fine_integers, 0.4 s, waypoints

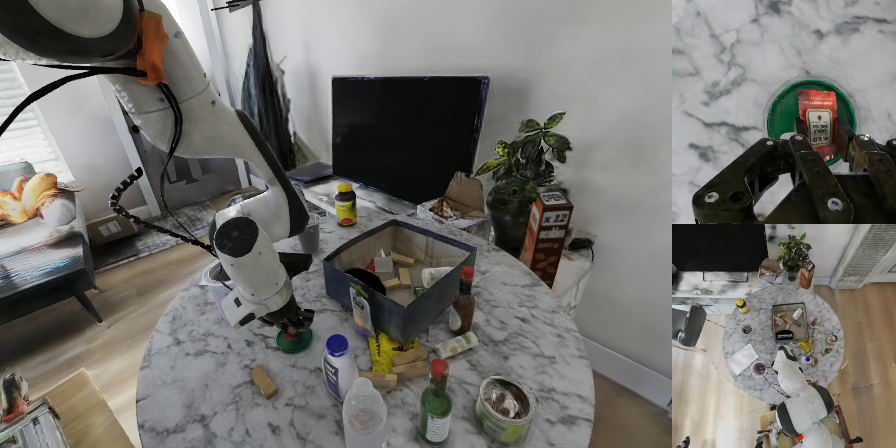R 477 36 37, 30 15 -94, 44 -90 0, 29. Camera 158 -406 587, 66 58 -47, 62 -78 -8
47711,3591,3701,-29410,-6784,-5061,2893

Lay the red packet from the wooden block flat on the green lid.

47681,3855,2273,-29337,-7032,-5099,3
